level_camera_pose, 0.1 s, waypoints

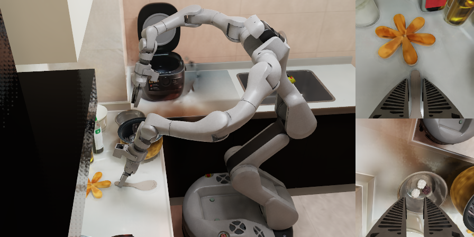R -241 1139 1819, -26 95 -16, 36 -6 -93, 42. L -264 1263 1319, -40 91 5, 13 0 99, 34. Camera 1281, 0 56 83, 100 0 0
R440785705474595484536494407042 L434816580460591505513500599034

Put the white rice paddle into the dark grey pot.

R440785705474595485536495407043 L434817580460592505514500599034
